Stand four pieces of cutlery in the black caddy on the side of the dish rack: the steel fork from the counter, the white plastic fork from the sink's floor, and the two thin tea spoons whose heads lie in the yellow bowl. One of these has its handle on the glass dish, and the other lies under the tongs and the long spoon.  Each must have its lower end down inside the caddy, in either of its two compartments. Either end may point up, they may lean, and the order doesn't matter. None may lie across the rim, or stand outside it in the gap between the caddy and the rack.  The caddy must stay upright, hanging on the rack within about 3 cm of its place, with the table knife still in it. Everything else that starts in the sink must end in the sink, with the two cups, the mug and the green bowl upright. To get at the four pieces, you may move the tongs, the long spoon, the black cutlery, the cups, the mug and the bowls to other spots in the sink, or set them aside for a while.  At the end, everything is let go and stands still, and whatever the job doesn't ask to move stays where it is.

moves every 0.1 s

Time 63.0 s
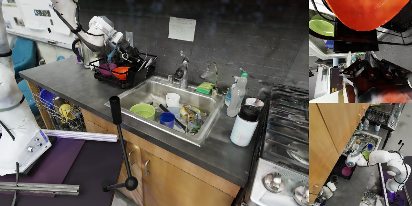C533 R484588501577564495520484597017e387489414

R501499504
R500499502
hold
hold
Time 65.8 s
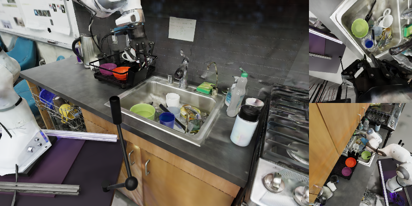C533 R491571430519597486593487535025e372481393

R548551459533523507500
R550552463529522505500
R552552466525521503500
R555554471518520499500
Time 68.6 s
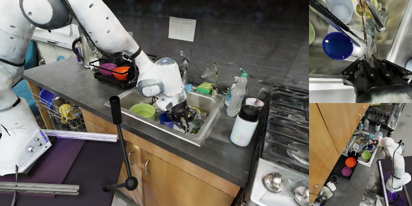C533 R539635408533594509592470476025e424510398

hold
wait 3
R501502501
R501504501
R503508502
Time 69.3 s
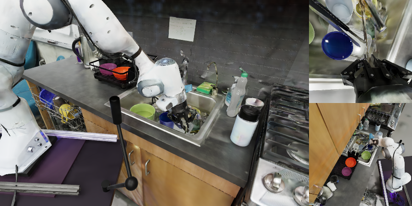C533 R539635408533594509592470476025e424511399

R505512502
R507516503
R509518504
R509517505
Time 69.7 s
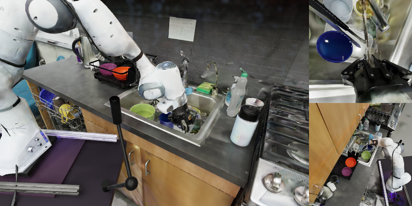C533 R540639409532594508592470476025e426514399

R509515505
R507511504
R506508504
R504504503
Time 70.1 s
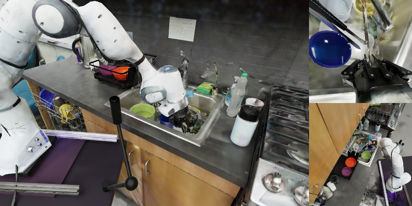C533 R542643409532594508592470476025e428517400

R503501503
R502500503
R501499502
R501500502501501500475
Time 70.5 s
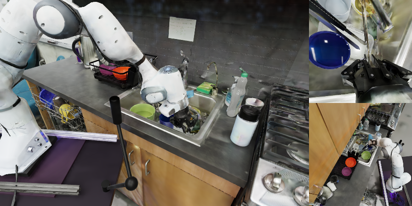C533 R543643409533594508592470476023e429517400

R500500502501501500475
R500500502500500500479
R500500502500500500489
R500500501500500500492
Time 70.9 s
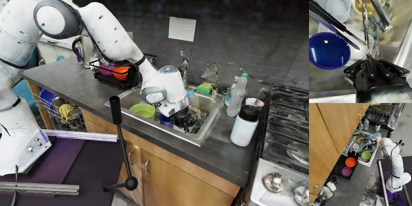C533 R542643410533594508592470475008e429517400

R500499500500500500492
R500499500500500500492
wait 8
R500498500
R500497500
R501495499500499499492
R502493499
R507493498500495498492
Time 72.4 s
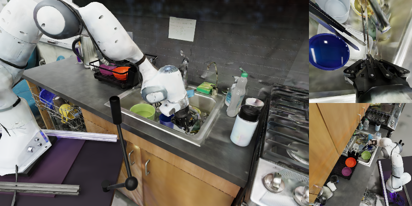C533 R543643410533594508592470475008e429517400

R512494497499492497492
R514496495499491496492
R514499494498491496492
R511502494498492497492
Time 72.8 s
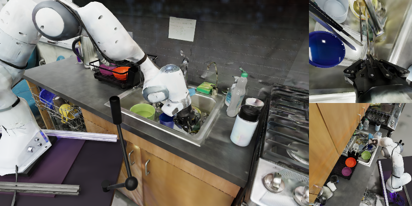C533 R546640410536593510592467480008e429518398

R508504496498494498492
R505504498499496499492
R505503498499496499492
R504502497499497499514
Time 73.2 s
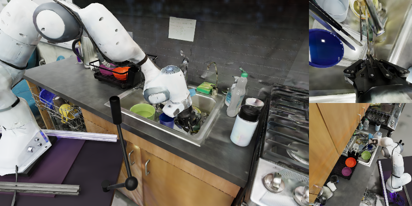C533 R547641410536593511593466483008e430519397

R504501496499497499513
R503501496499498499512
R501502498
R500502499
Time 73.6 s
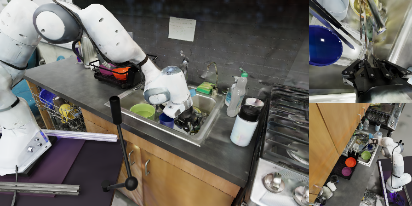C533 R548641409536593511593466485021e430519396

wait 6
R500497500
R499495499
R497491500
R495488500501500501500
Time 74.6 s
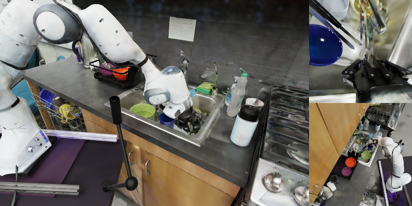C533 R548641409536592511593465485021e430519396

R492485502504501503500
R490483504506502505500
R487485507509503508500
R486488511512503510500
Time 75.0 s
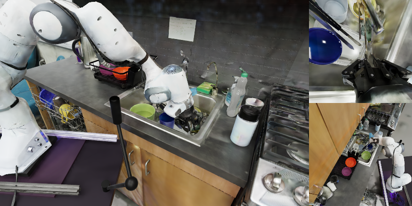C533 R548639409535593515593468482021e430518394

R485492515515504512500
R485496517516504513500
R486499519516504514500
R487501521517503514500
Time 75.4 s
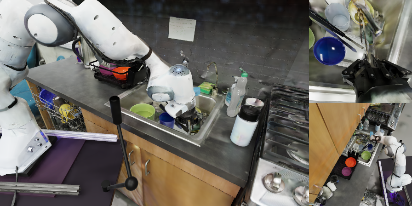C533 R546638412526593526595481474021e430518389

R489503522517503513500
R490505522517503513500
R491505521516503512500
R492505521515503511500
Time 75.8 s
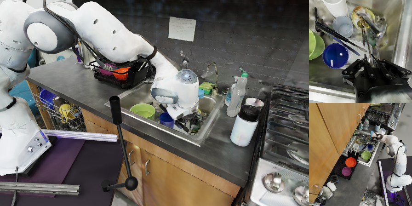C533 R544639415517591538595495468021e432520385

R493503519512502509500
R494502518510501508500
R494500515508500506500
R494500514506500505500
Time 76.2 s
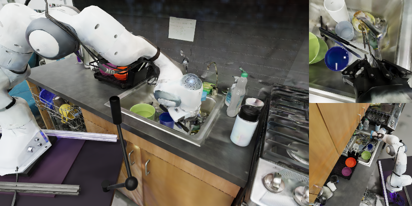C533 R544639417514589544594502467021e433523383

R493500512504500504500
R492500511504500504500
R492500511504500504500
R492500511503500504500
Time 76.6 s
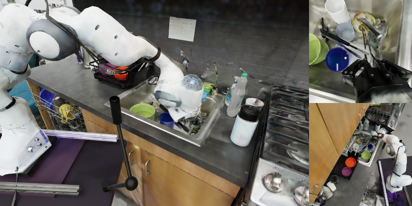C533 R544640418513588546594504466021e434523383

R493500509502499503500
R496499506
R498499503
hold
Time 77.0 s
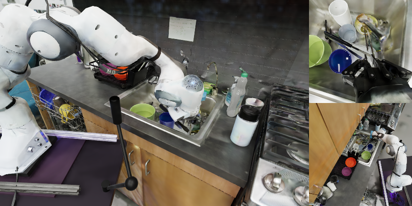C533 R542639420510587548594507467021e434523383

hold
hold
hold
hold
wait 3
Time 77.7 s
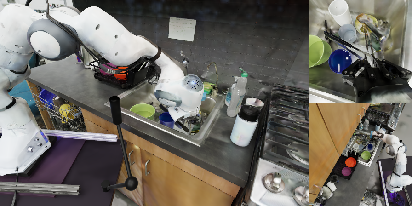C533 R542639420510587547594506467021e434523383

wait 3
R500500501
R500501502
R501503504
R501504505
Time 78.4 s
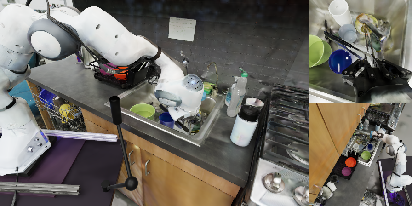C533 R542640421510588547594506468021e434524384

R502506506
R503508507
R505510508
R506511508
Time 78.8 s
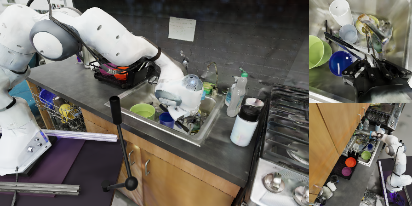C533 R542641423510588547595507469021e434524384

R507511509
R507511509
R507511508
R508511508500503499500
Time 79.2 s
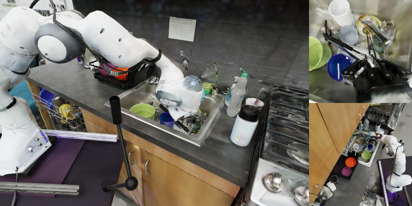C533 R542643426509587548595507469021e435526385

R508510507500503499500
R509510506500503499500
R508508505500503499500
R508507504500503499500
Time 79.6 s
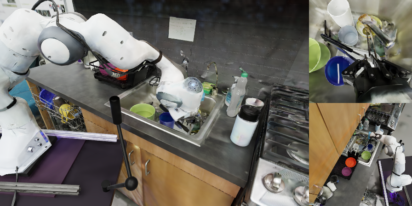C533 R543645427508587548595507470021e436528386

R508506503500503499500
R507504502500503499500
R507504501499503499500
R506504501499503499500
R506504501499503499500
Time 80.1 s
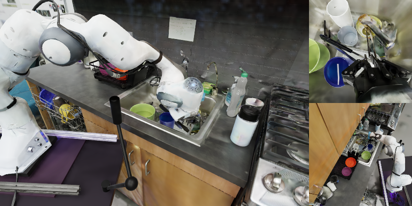C533 R543645428509587548595507469021e436529386

R506504501500503499500
R505504501
R504504501
R503503501
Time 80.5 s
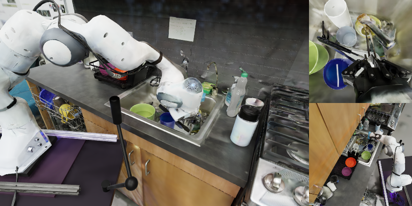C533 R544646428510587547594507467021e436529387

R503502500
R502501500
hold
hold
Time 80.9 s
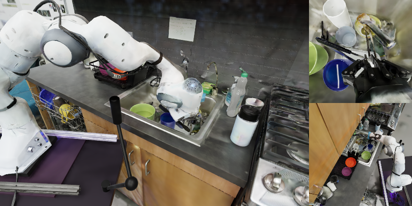C533 R544646428510587547594507467021e437530387

R501500499500500499479
R501500499500500499479
R500500500500500500483
R497499500500499501492
